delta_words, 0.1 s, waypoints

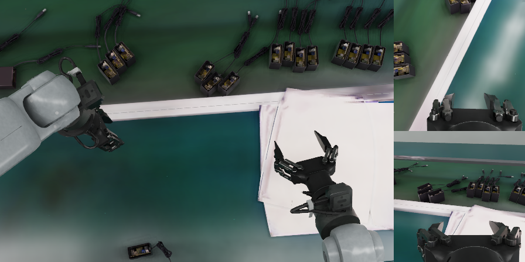R 211 1149 267, -21 57 80, 97 0 26, 89. L -178 1173 286, 27 96 8, 50 -7 -86, 58. Camera 1252, 0 97 24, 100 0 0

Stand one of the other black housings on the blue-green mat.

L left 31 down 4 away 130 tipnear 4 ccw 7 tipleft 12 open 8
